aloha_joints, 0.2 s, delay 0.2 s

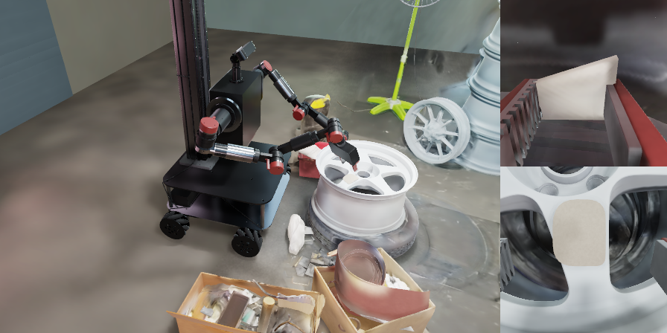R joints 164 -112 -77 -48 -2 98 -37, 621 -53 471, 31 36 -88, 77 -64 1, 70. L joints -134 -93 104 -17 -18 54 -131, 589 353 93, 10 -15 -98, 79 61 -2, 31. Torso joints 33. Base. Camera 629 -1595 1467, -25 79 -56, 95 31 0
[-2.341, -1.629, 1.819, -0.289, -0.319, 0.944, -2.283, 0.44, 2.859, -1.951, -1.352, -0.840, -0.039, 1.719, -0.649, 1.00, 0.033, 0.000, 0.000, 0.000]

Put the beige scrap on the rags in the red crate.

[-2.299, -1.546, 1.917, -0.566, -0.434, 1.192, -2.145, 0.28, 2.859, -1.951, -1.352, -0.840, -0.039, 1.719, -0.649, 1.00, 0.033, 0.000, 0.000, 0.000]
